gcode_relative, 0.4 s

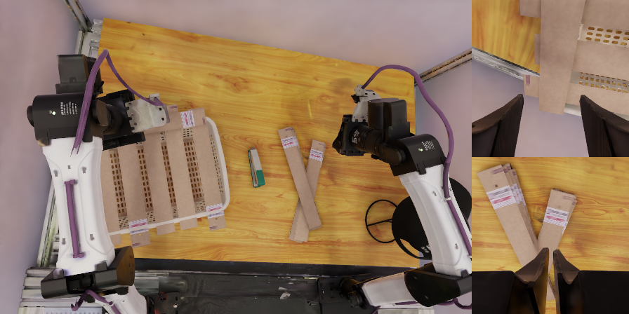R 431 -222 158, 39 -1 -92, 1 -100 1, 4. L 462 361 180, 22 -16 -96, -95 -25 -18, 57. Camera 302 198 827, 13 -19 -97, -2 -98 19

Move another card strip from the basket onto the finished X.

T2 G91 G1 X3.5 Y11.3 Z-0.2 A-0.1 B-0.7 C-1.7 S57.3
